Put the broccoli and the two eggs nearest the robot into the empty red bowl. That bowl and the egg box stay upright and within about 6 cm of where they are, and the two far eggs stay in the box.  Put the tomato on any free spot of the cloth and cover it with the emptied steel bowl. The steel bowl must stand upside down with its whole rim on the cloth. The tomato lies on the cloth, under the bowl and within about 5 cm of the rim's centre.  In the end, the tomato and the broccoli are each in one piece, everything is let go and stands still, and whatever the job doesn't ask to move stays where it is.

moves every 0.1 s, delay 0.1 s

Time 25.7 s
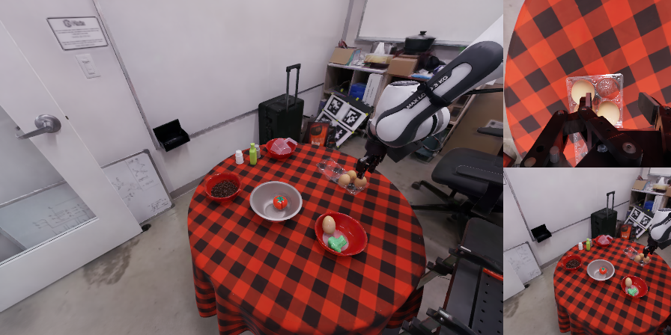C539 R608634399500600502414501449058e630486319

R512517525498492500500
R503513515498494500500
R499509510498495500500
R498506506498496500500
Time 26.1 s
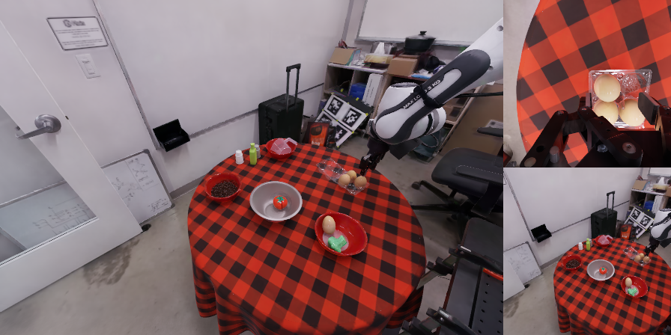C539 R611638405500600501416501446058e633491324

R498505503498496500500
R498504502498497500500
R499504501498497500500
R499504501498497500500
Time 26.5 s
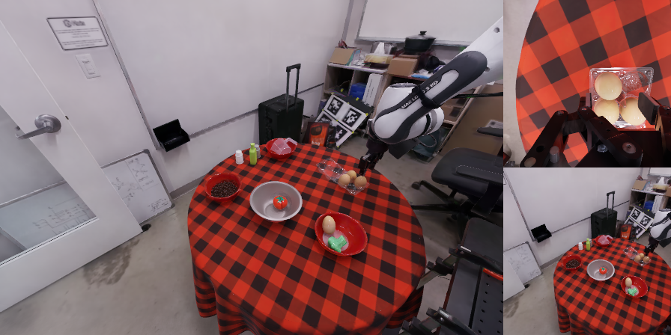C539 R611638406500600501416500446058e633492324

R499504501498497500500
R498504501498497500500
R498503501
R499502501
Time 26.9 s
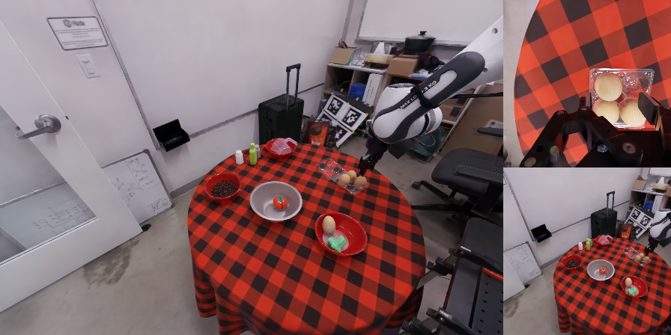C539 R611639406500600500418500443058e633493325

hold
hold
hold
hold
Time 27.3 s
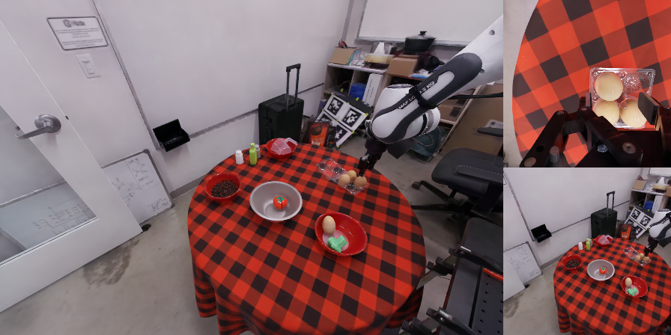C539 R611639406500600499418500443058e633494326

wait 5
R499505499
R499511499
R499520500
R498528501
R498530503
R498529506
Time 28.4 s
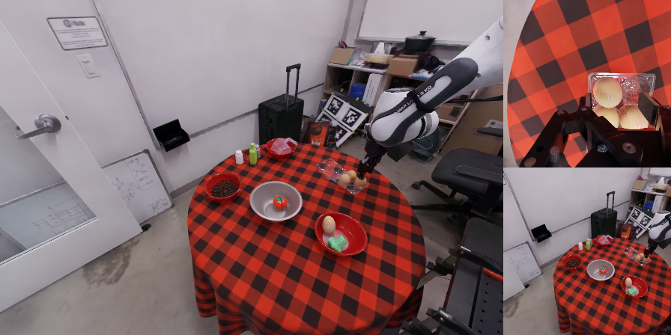C539 R611644404500600497418498443058e633496327

R499525507
R499521508503501500500
R500516508503500500500
R500512507503500499500
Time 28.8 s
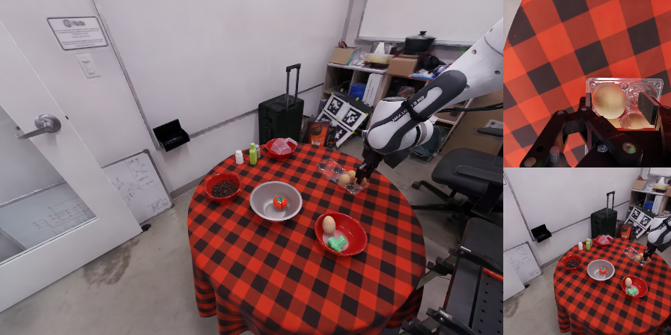C539 R610650404499600497418498443058e632500330

R501508507503500499500
R501506507503500499500
R501504507503500499500
R501504506503500499500
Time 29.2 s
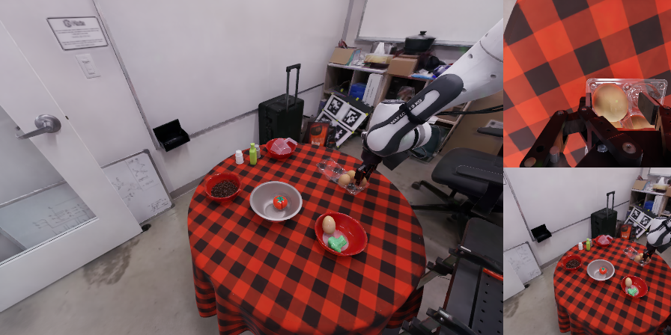C539 R610651405499600497418498443058e632501331

R501504506503500499500
R502504505
R501503504502500499460
R501501502501500499460
R500500501501500499460
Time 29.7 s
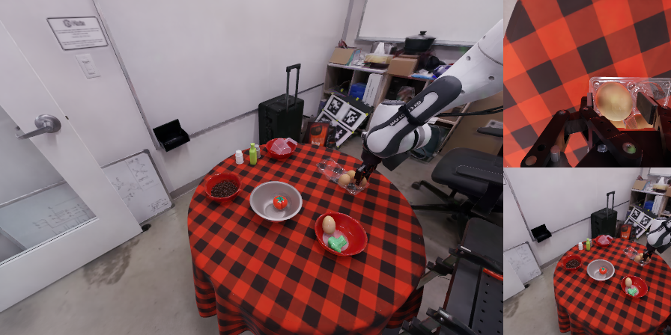C539 R611652406500600499418499443046e632502331

R500499501500501500460
R500494499500501500460
R500490497500501500460
R501484495500501500460
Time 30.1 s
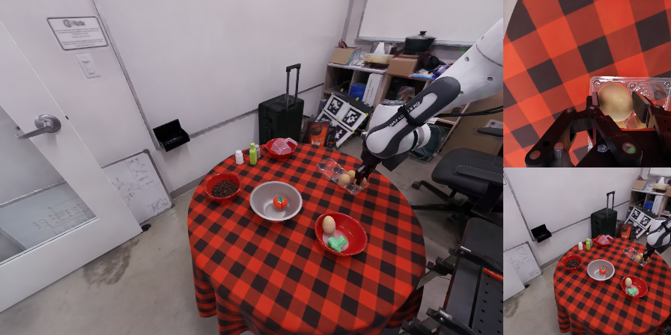C539 R611652406500600499418500443043e631502331

R501477493
R501465492
R502456489
R502443487
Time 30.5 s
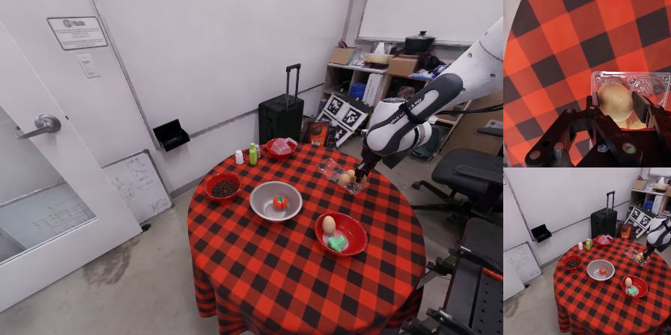C539 R611649408500600501418500443043e631500329

R502434485
R501446483
R500462482497501500490
R500480481497501501490
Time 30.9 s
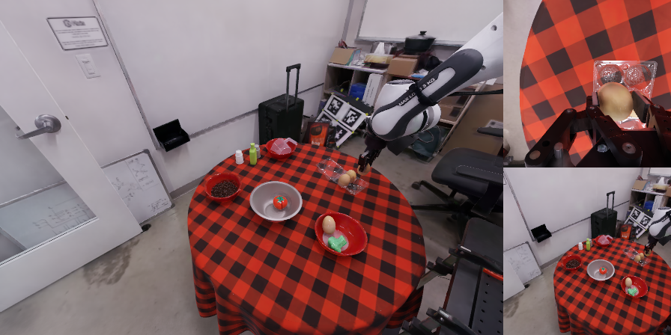C539 R611633409501600502418502443043e632491324

R500491482497501501490
R500495483497501501490
R500494486
R500493489
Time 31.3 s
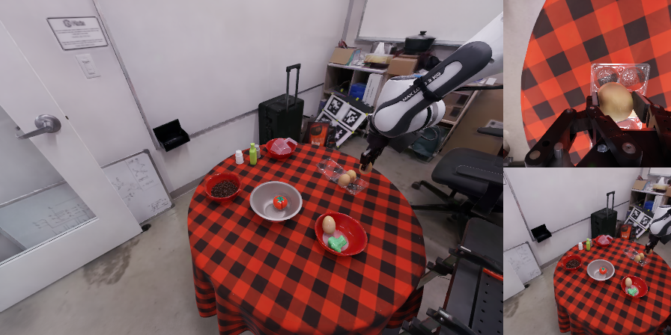C539 R611633406500600501418501443043e633489322

R501492492
R501494496
R501496498
hold
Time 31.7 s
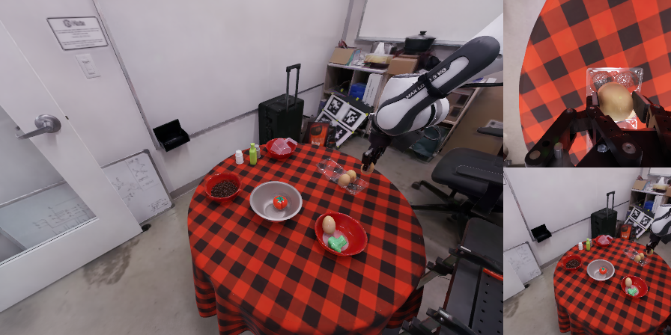C539 R611631404500600500417500444043e633487321

R500502501
R499503501
R499503502
R499503502
R500503502
R500503502
R500503502
R500503502
R498502500500502500490
R496502497500504500490
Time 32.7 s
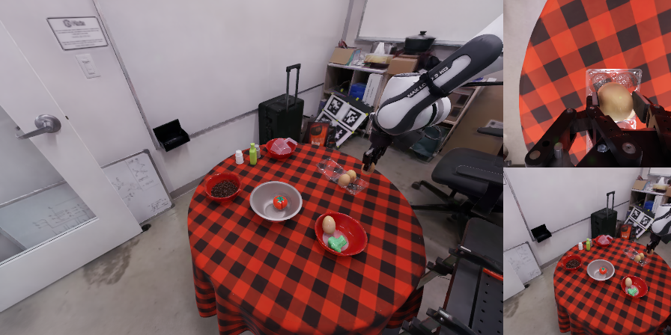C539 R611631404500600499417499444043e633487320

R491501491500510500490
R486501485500515499490
R480500475501522499490
R477498469501527499490
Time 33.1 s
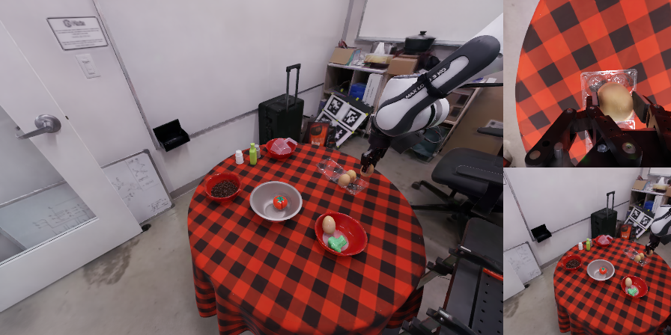C539 R608632400499600498412498453043e631486320

R474495461502533498490
R473492456502537498490
R472490452502540498490
R471489450502542498490
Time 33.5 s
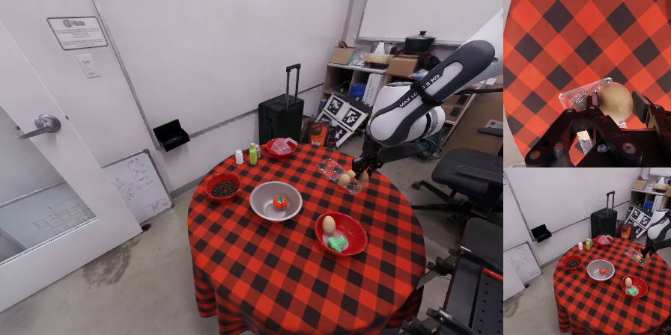C539 R598634389499600497401499485043e625484316

R472489450502543499490
R472489450503543499490
R473489450503543499490
R473490450502543499490
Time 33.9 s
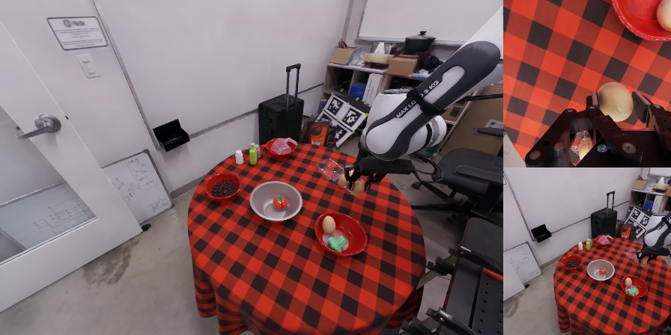C539 R588634375499600498403500526043e617480308

R473490451502543499490
R472490452502543499490
R473490454502542499490
R474490455502541499490
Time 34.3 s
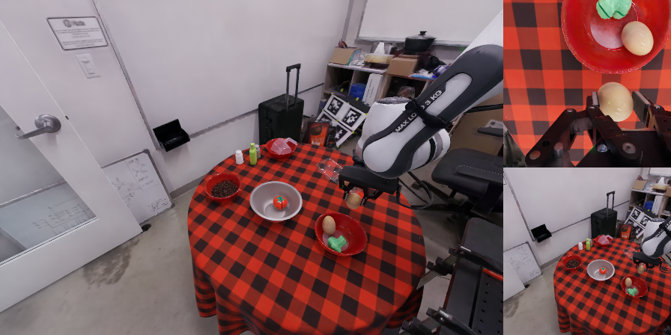C539 R580633362500600498419501559043e611478301

R479502462503536499490
R484514468503531500490
R494529481502521500490
R502542493502514500490
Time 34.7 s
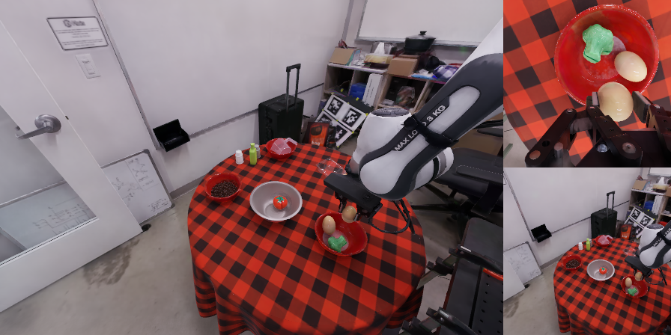C539 R572636349499600498445501584043e605478296

R505543501502508499490
R505540504502505499490
R501532505502503500490
R497525506501503501490
